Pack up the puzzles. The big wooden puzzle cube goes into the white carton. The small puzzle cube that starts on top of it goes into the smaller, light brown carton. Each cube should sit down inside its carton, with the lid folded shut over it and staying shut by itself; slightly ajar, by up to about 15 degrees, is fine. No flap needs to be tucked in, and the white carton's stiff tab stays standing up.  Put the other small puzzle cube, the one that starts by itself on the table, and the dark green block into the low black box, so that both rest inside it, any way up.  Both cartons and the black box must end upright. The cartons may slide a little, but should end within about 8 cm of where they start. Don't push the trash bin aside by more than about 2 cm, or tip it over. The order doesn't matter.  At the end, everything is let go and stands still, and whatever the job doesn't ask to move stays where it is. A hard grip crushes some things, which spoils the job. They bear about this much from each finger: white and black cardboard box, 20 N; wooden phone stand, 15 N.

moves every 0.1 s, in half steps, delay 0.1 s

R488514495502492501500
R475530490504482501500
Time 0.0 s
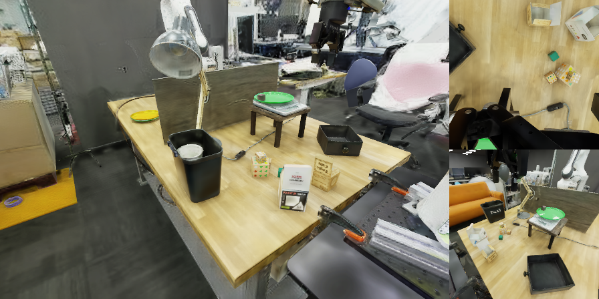C530 R576537433490598481421480442088e619432338

R459552484509470502500
R447568479511462503500
R453564479509464504500
R453566477509462504483
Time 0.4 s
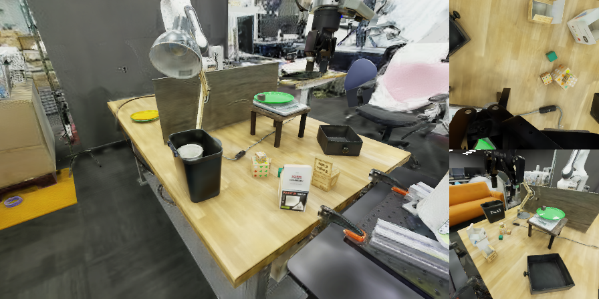C530 R569544431492598483430482430088e617432339

R451566480512460505483
R456558482510464506487
R451564480509462504500
R447566479509458504500
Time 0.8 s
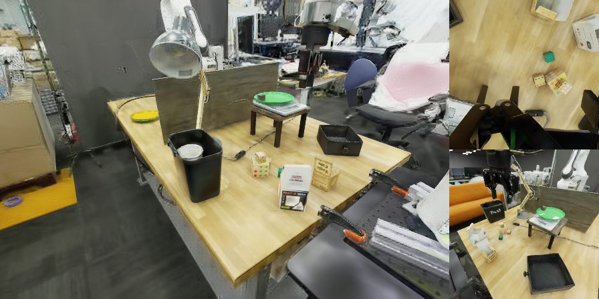C530 R562553428494599486444485418071e614432342

R452560481509464504500
R449564480509462504500
R449568480509460504500
R454560483507462504500
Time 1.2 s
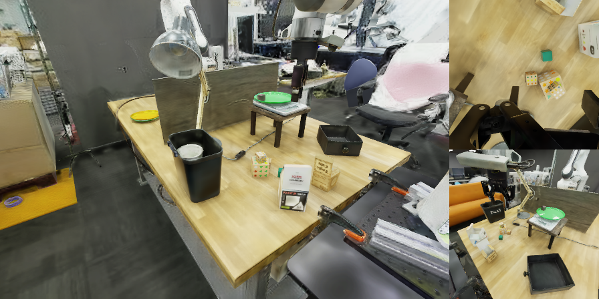C530 R555562425496599489461489409071e609433345

R452566481507462504500
R447568481509458504500
R454562483507464504500
R451566480507462502500
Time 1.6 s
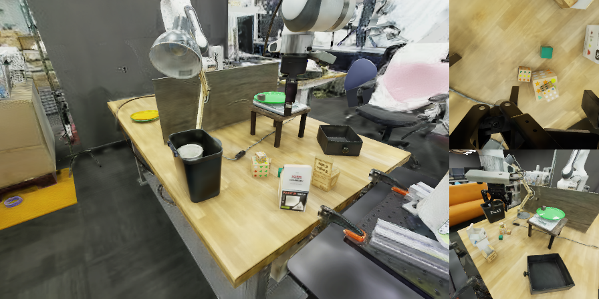C530 R548572422498600493479492403071e603435349

R449570480507460502500
R454562483507464502500
R452566483507462502500
R455566485507462502500
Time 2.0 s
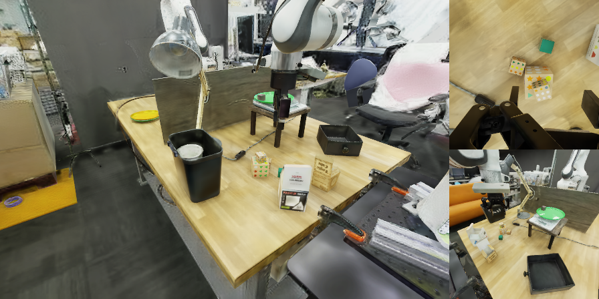C530 R541581418499600495497495400071e596438353

R458562488506462500500
R463556491506466500500
R468548496506470500500
R474538503506474500500
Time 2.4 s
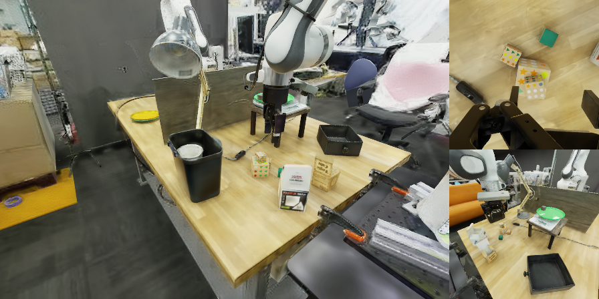C530 R536590415499600497512497401071e590441357

R479530506506478498500
R481524507504482499500
R485518506504486499500
R485516506504488501500
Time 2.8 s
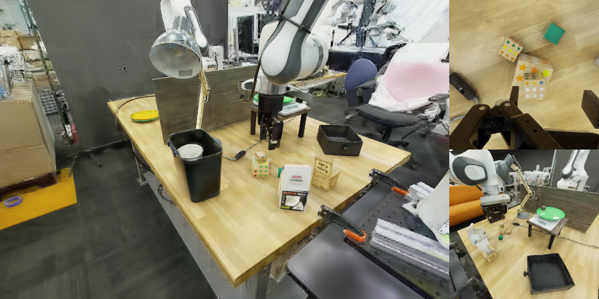C530 R533594414500600498520498402071e587443359

R487516505504488501500
R489516505504488501500
R489516505504490501500
R491512506502492501500
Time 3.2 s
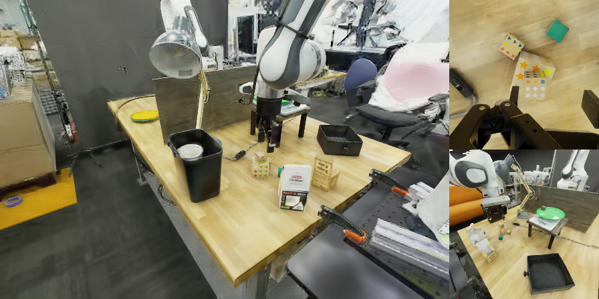C530 R532597414500600499523499403071e585444360

R493506506502492501500
R493502506502494501500
R494500508
R496498507
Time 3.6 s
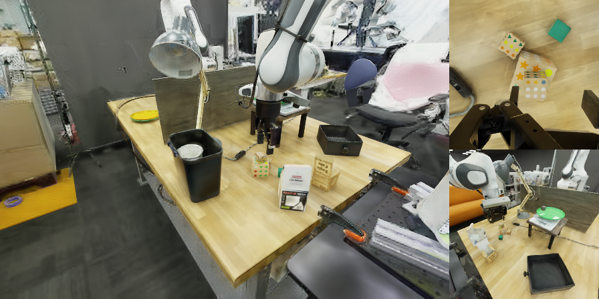C530 R532598414500600499524499403071e584445361

R495498505
R497500505
hold
hold
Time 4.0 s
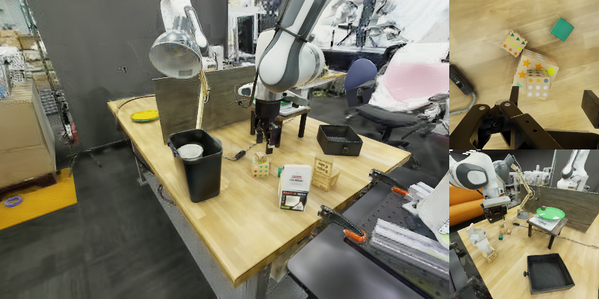C530 R531598415500600500526500403071e584445361

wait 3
R498504507500498500500
R495508512500496500500
R492514517
R492518517500496500500
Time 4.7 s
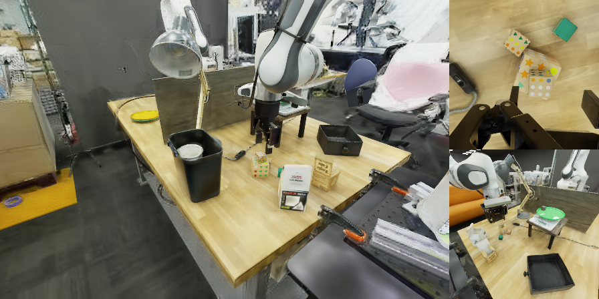C530 R531598416500600501527501404071e583446362

R493524512
R496528507
R497530505
R499530502
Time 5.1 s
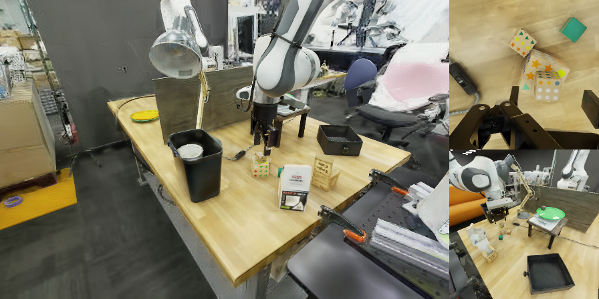C530 R530602417500600501529501404071e581448364

R499526502
R498524501
R498516501
R498510501
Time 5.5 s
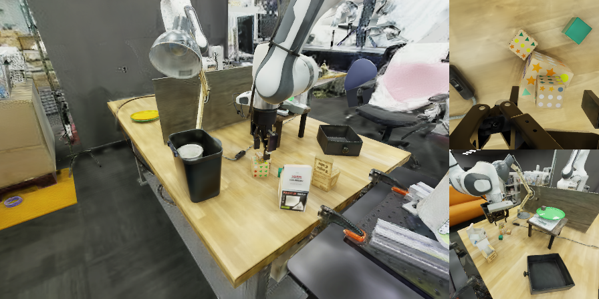C530 R530605417500600501529501404071e579450366

hold
hold
R501498502498500501460
R500498500498500501460
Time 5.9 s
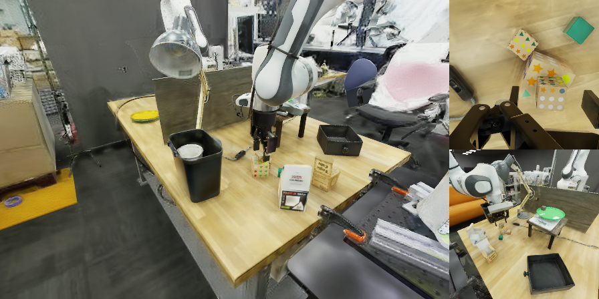C530 R530606417500600501529501404067e579451367

R502498499498500501460
R502498499499500498460
R501500498499500498460
R501500496499500498463
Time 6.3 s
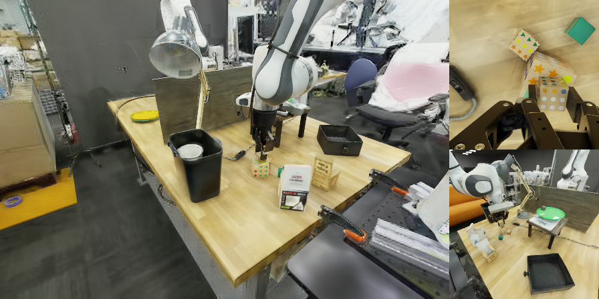C530 R530606418499600501529501404029e579451367

R501500496499500498471
R501500496499500498471
R501500496499500498471
hold
hold
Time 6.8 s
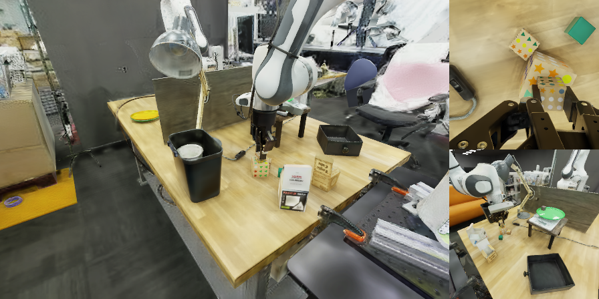C530 R530606418500600501529501404029e579451367

hold
hold
R511486510500498500490
R519472518500496500490
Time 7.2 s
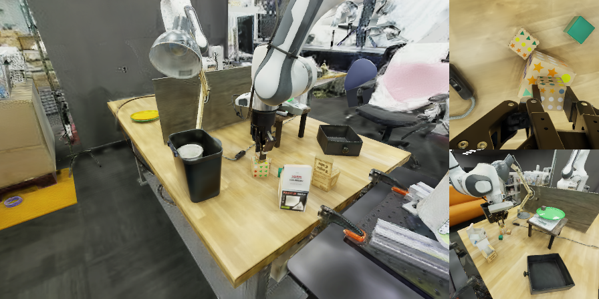C530 R530606417500600500530500404029e579450366

R549450522500484500490
R573428527501474502490
R593422517501470502490
R606426503501468502490
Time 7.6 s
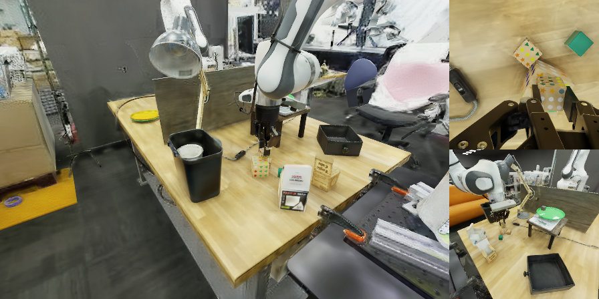C530 R536601421501600500538499407029e584448365

R606434487501468502490
R577450480501476504490
R575458472501476504490
R578464467501474504490
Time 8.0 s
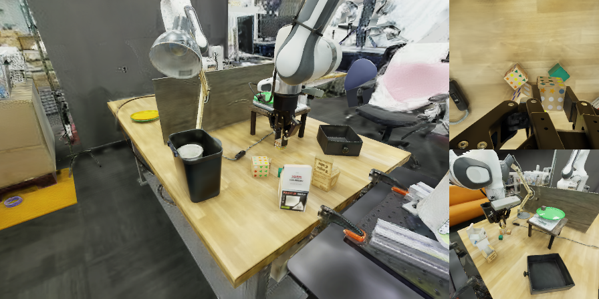C530 R549595421501600499549499413029e593442361

R588466465503470503490
R572470473503478503490
R573472471505476505490
R576476468505474505490
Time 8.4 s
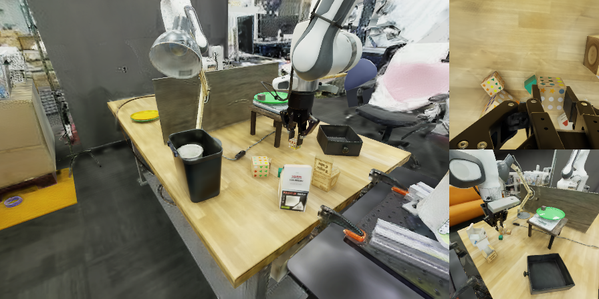C530 R560592416502600497559497419029e599438357

R586478463505470505490
R569480472507478504490
R568488468508476506490
R565494465508476506490
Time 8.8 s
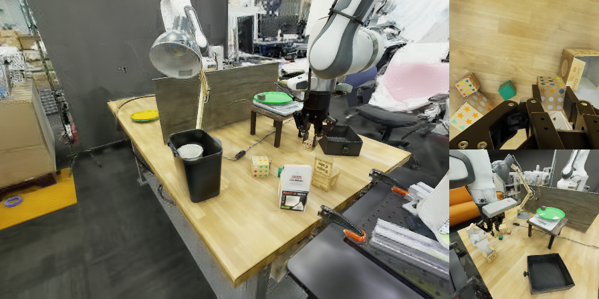C530 R570592411502600497568496426029e604436353

R564500461507476504490
R552498470507482504490
R539502475507484504490
R528504480507486504490
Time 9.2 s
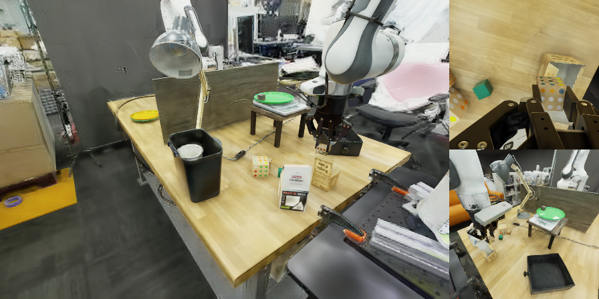C530 R578594404502600496574496433029e606435350

R522506482507486504490
R521506486507488504490
R518506489507490504490
R514502496507494504490
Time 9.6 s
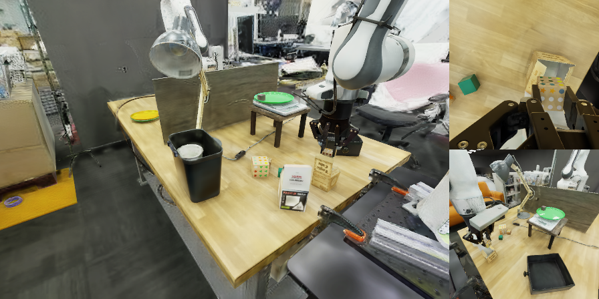C530 R580596400502600497578497438029e607435350

R510504497507496504490
R508506498507496504490
R507508496507496504490
R505510497505496505490
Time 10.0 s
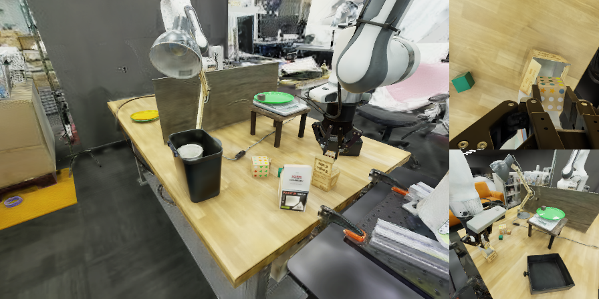C530 R581596399501600498579497439029e607435350

R502506501505496505490
R501504504505498503490
R500502508505498503490
R500500508507500502490
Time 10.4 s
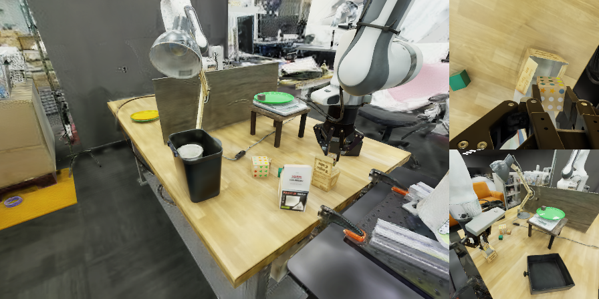C530 R582597398501600497580497440029e606435351

R498500509507500502490
R498498509507500502490
R502500506
hold
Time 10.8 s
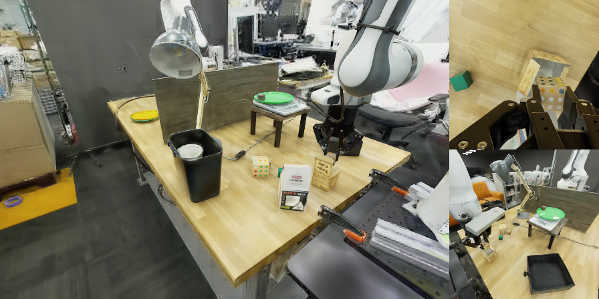C530 R581597399500600499580499440029e606435351

hold
hold
hold
hold
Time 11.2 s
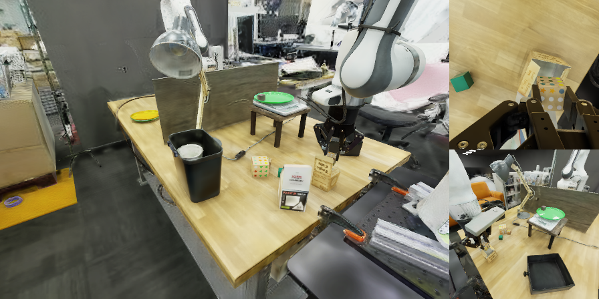C530 R582597399500600500580500440029e606435351

hold
hold
hold
hold
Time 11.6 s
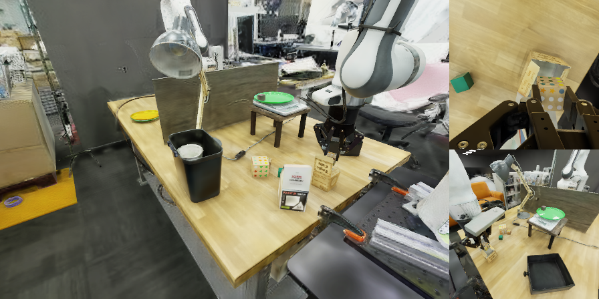C530 R582597399500600500580500440029e606435351

hold
R498504501
R497510503
R497514503
R497518503
R497520505498500501490
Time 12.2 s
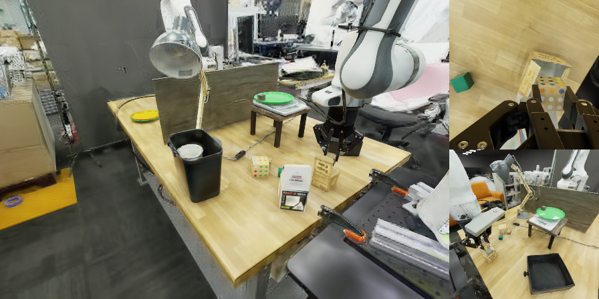C530 R581598399500600501580500440029e605435352

R497520505
R498520507
R498522509
R500522508
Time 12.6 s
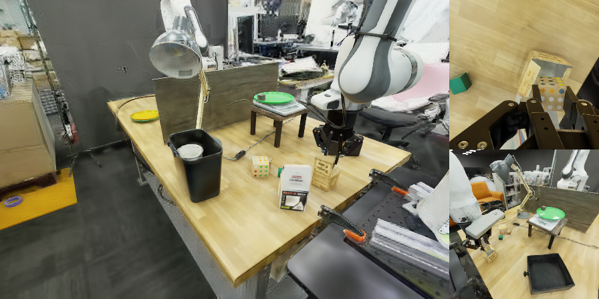C530 R581601398500600500579500439029e604437355

R501522510
R501522510
R501522510
R501522510
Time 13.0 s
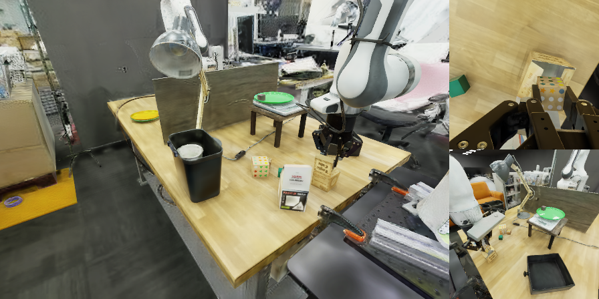C530 R581603398500600500579500439029e602438359

R500522508
R500522508
R500524508
R502524508
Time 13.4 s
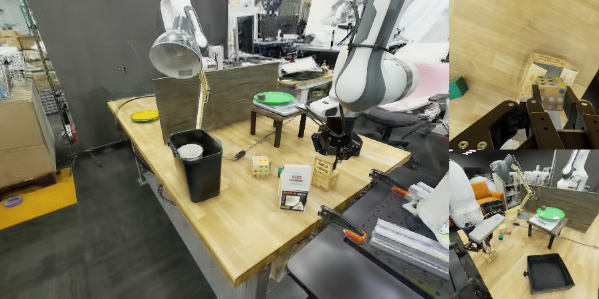C530 R581606398500600500579500439029e600440362

R502524506
R502524506
R502518506
R502514508
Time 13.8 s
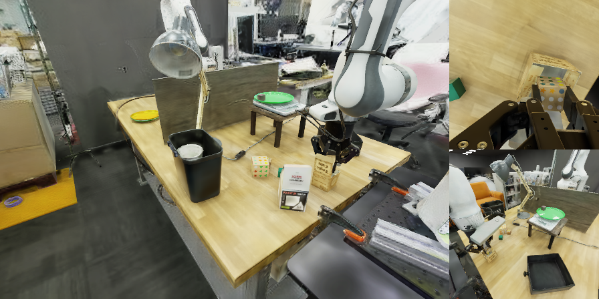C530 R581608398500600500579500439029e599441365

R503508510500496500514
R503506510500496500511
R503504510500496500511
R502504508
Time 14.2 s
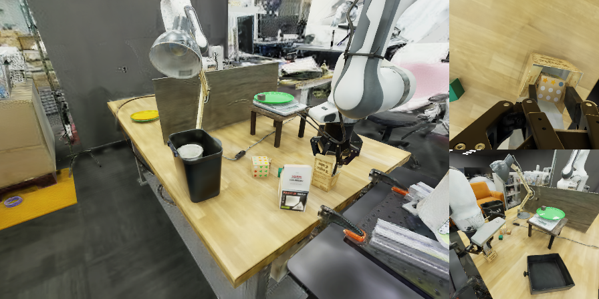C530 R581609398500600500579500439040e599442366

R502504508
R501502504
hold
hold
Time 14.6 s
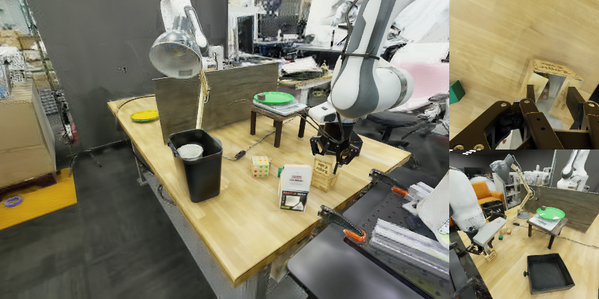C530 R581609399500600500580500440040e598442367

hold
hold
hold
hold
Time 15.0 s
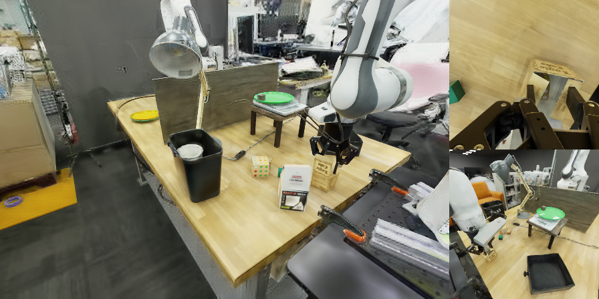C530 R581609399500600500580500441040e599442365

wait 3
R502480499
R502462499
R500428500500512500475
R501396502500524500475
R493380496502532499480
R483374484502536501490
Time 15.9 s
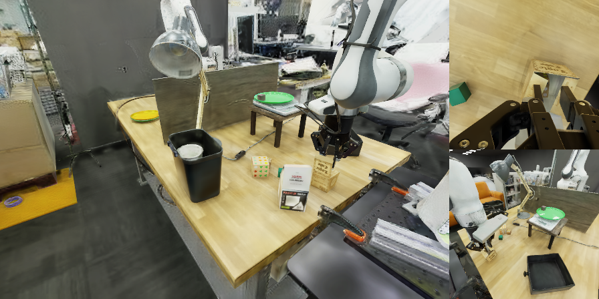C530 R581601401500600499576499435016e603438357

R466400457504528501500
R453428438502522501500
R441462422502512499500
R433484416501508498500
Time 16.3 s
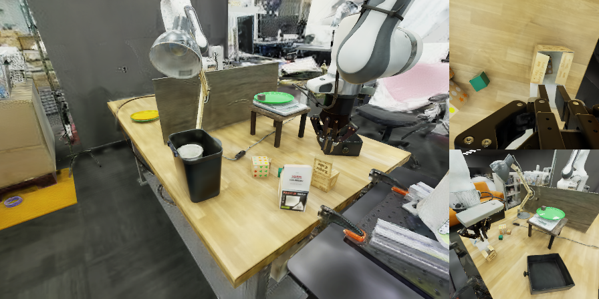C530 R575589397499600500568501427015e610433342

R445514432
R460536448
R483556475
R498572492
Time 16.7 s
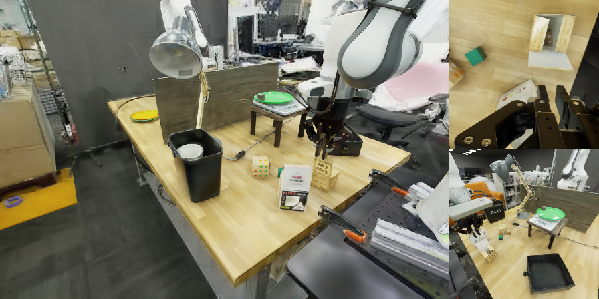C530 R568591389500600500568500427015e608433341

R522564515
R540550533
R553534552
R557522562
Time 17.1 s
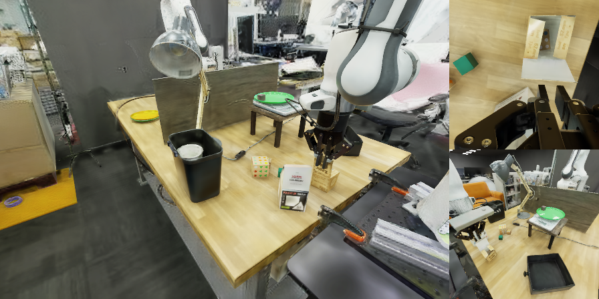C530 R572599390500600499566499425015e603435349

R542514549
R535518540
R527522534
R524526529
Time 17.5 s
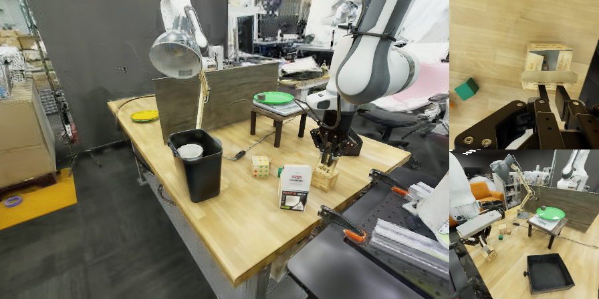C530 R578601396500600500565500424015e603437355

R521530526
R518530522
R515530517
R510526516
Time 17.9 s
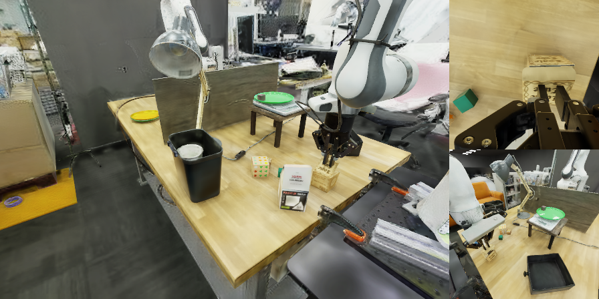C530 R581604399500600500565500424015e602439360

R507524513
R505524511
R504524509
R504522507
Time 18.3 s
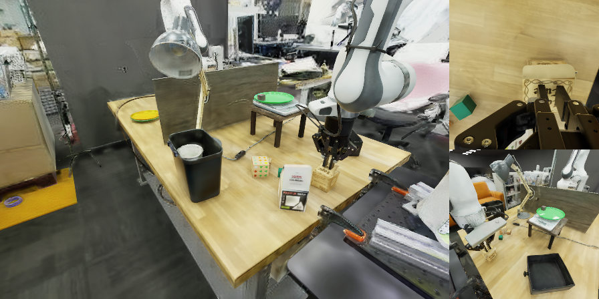C530 R581607399500600499565500424015e600440364

R504516507
R504510507
R504506509
R504504509
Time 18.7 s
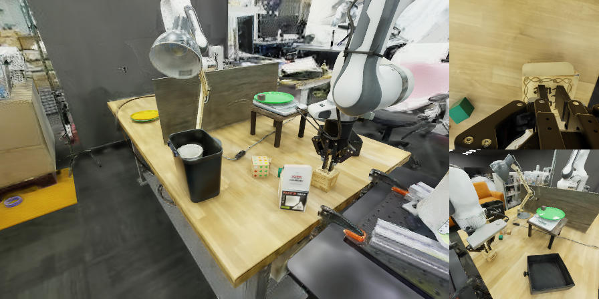C530 R581608399500600499565499424015e599442366

R504502509
R503502505
R501502504
hold
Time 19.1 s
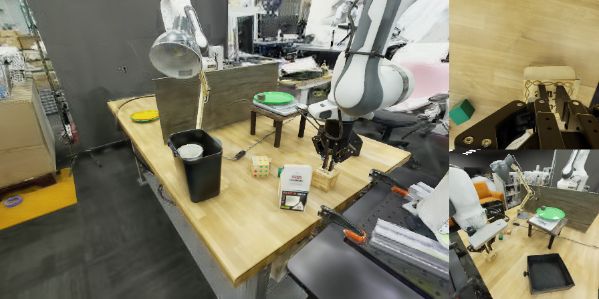C530 R582609400500600500567500425015e600442366

hold
hold
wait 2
R492484500500506500500
R484470502500508500500
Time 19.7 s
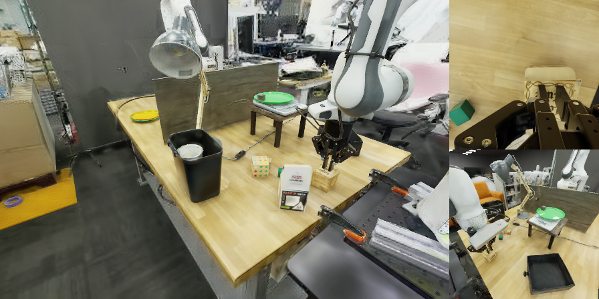C530 R582609401500600500566500425015e599442366

R459456511500518500500
R436446515498526501500
R437450512498524501500
R427460513498528501540
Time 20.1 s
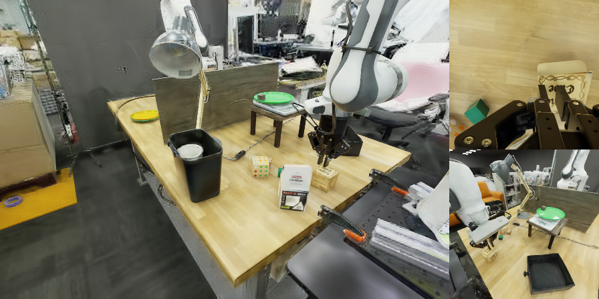C530 R576605404500600501559501419015e599441363

R421470514498532501540
R421480514498534499540
R413488516496536499540
R408496520496538499540
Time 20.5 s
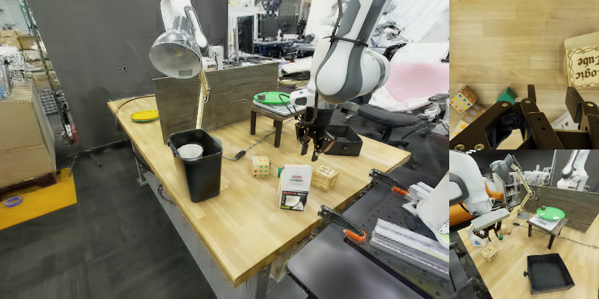C530 R565601408499600502546502411048e597440360

R412502519496536499540
R410512521496536499530
R409518522493538498521
R412520519493536498511
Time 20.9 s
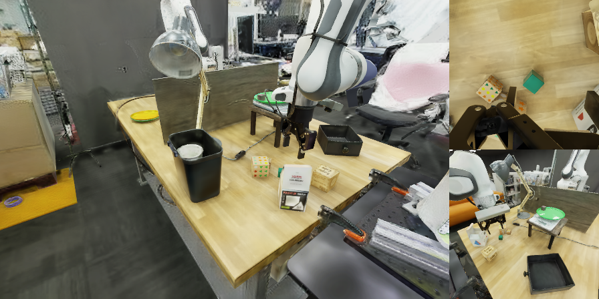C530 R552601412499600503530503405086e591442361

R410526519493536498500
R414528518496534499500
R422526516496532499500
R442522507496524499500
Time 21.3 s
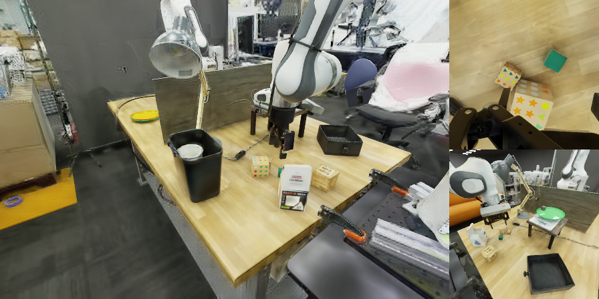C530 R540604416499600503514503401088e584446364

R452520504493520498500
R459518500493518498500
R463516499494516500500
R464514497496514499500
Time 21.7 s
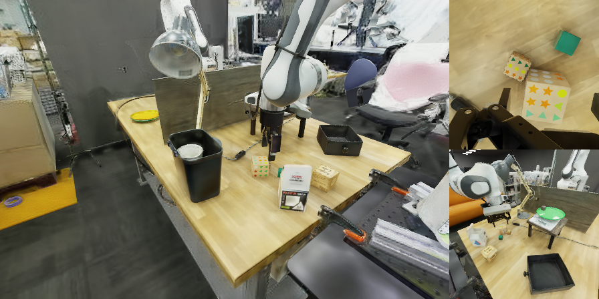C530 R535606419499600502505502400088e580450366

R467514494496514499500
R475510490496510499500
R476510488496508499500
R479512489494508500500
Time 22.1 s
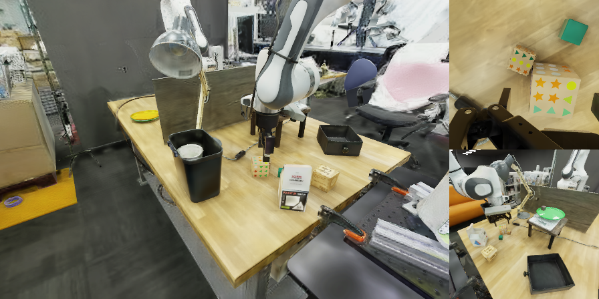C530 R532608420500600503501503400088e577452367

R479512489494508500500
R480512489496506499500
R484508486496506499500
R485504483496504499500
